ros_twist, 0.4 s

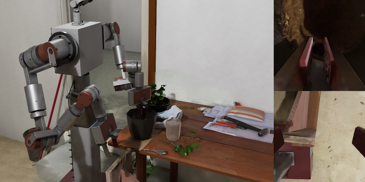R 382 -414 162, 26 3 -96, 0 -100 -3, 84. L 352 64 146, 1 -1 -100, -42 -91 0, 12. Camera 944 -1614 940, -32 88 -34, 94 34 0

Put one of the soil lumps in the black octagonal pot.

right_twist: {linear: {x: 0.000, y: 0.000, z: 0.000}, angular: {x: 0.00, y: 0.00, z: 0.00}}
right_gripper: {position: 0.084}
left_twist: {linear: {x: -0.021, y: -0.008, z: -0.102}, angular: {x: 0.00, y: 0.00, z: 0.00}}
left_gripper: {position: 0.000}
